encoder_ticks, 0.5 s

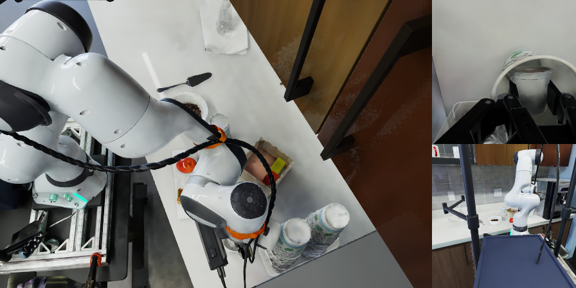R joints -17 13 -8 -133 3 145 -43, 465 -228 92, -2 0 -100, -25 97 0, 35. Camera 396 -418 1049, 3 45 -89, 100 -7 0
1849,2196,1952,534,2086,3699,1555,35

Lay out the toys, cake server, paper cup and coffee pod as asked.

1848,2195,1957,524,2092,3718,1552,45
